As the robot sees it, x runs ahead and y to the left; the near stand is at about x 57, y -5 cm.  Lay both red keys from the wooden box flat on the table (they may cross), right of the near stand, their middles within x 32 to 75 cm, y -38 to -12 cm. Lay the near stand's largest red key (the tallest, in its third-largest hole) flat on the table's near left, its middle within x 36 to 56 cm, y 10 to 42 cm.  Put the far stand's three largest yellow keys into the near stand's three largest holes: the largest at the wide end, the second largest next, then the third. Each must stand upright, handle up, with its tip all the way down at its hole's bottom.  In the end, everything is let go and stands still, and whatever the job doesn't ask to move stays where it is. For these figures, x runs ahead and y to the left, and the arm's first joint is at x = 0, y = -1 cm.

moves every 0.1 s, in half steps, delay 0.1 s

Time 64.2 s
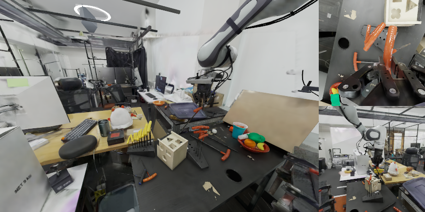C521 R565561389498599489434507575017e617435306

R509472417522472541490
R502480408516464541490
R499484403510460539490
R498486406509458537490
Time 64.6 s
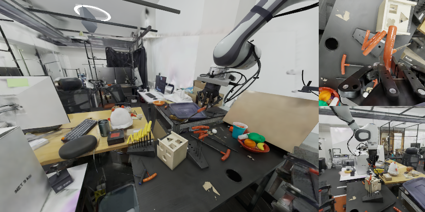C521 R565558381481598499424486564017e627427298

R498488413509456537490
R498488417509456535490
R498488419511454535490
R497486421511456535490
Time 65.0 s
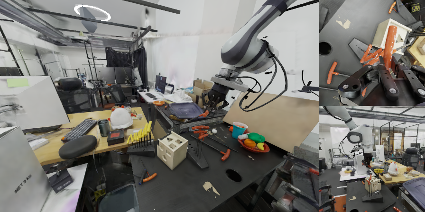C521 R563559369465594496416470545017e632424295

R497488421511456535490
R497490423511456535490
R493500422509454535490
R490510423509454537490
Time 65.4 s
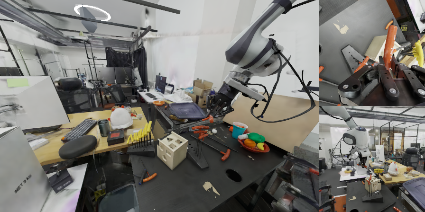C521 R562560358452587491414455523017e635423293

R488528428509456537490
R488548435509456535490
R492542455506470525490
R491560465506474521490
